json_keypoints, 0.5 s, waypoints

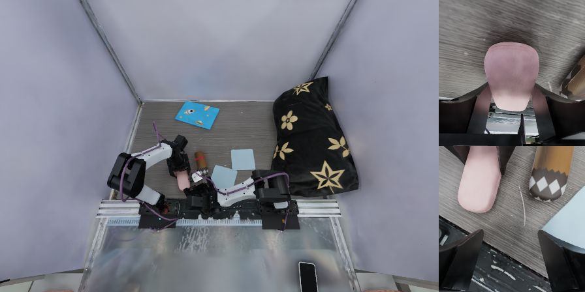R 86 102 44, 72 40 -57, 49 -87 0, 89. L 179 206 25, 0 0 -100, 29 -96 0, 63. Camera -179 -15 954, 50 1 -87, 0 -100 -1
{"right": {"points": [0.0, 53.7, 112.8, 59.2, 149.7, 44.3, 112.6, 54.2, 44.0]}, "left": {"points": [178.6, 205.9, 145.2, 190.8, 166.2, 25.3, 166.5, 245.2, 25.2]}}

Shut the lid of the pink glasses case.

{"right": {"points": [-0.1, 53.7, 112.6, 59.3, 149.3, 44.1, 112.4, 54.1, 44.0]}, "left": {"points": [180.4, 206.2, 148.0, 191.8, 172.7, 28.2, 171.3, 239.4, 27.9]}}
